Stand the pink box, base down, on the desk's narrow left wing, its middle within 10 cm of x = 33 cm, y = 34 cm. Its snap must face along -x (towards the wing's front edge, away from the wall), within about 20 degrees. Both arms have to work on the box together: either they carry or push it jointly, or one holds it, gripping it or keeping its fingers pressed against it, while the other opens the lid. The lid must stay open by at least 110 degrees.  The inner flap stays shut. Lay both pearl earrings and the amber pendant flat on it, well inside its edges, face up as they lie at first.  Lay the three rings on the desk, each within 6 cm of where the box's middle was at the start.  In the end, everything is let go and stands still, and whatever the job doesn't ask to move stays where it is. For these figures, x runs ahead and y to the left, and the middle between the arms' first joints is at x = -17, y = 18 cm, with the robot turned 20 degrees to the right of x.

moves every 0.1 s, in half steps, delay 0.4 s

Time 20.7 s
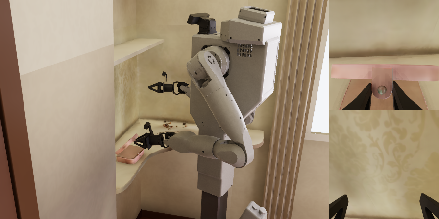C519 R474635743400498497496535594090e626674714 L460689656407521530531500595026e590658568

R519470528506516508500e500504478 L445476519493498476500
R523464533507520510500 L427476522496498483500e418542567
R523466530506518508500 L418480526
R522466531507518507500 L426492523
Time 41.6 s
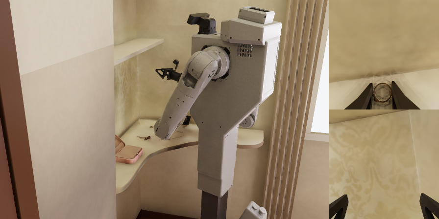C519 R490610766411474537533519592090e626675706 L537715785521564574593509466023e507664638

L356492454
L362496453
L366498455e454478454
L363494457e457478459
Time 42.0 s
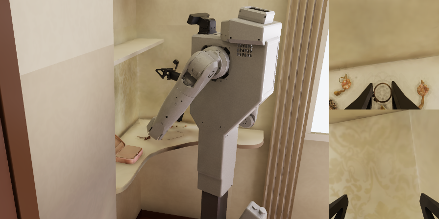C519 R490610766411474537533519592090e626675706 L525706781522564574593508465023e499662633

L379506467
L407522472
L439532479
L462530488
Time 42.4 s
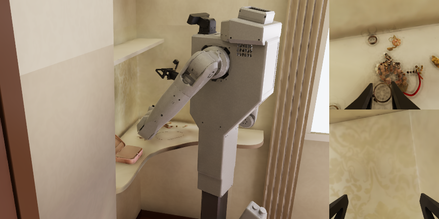C519 R490610766411474537533519592090e626675706 L494707770522564574594508466023e486657622

L486520498
L502514503
L509504506
L512500506
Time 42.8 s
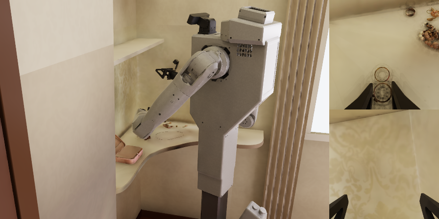C519 R490610766411474537533519592090e626675706 L475712764520564574594510467023e481654619

L508498504
L505498504
L508498504
L508498504
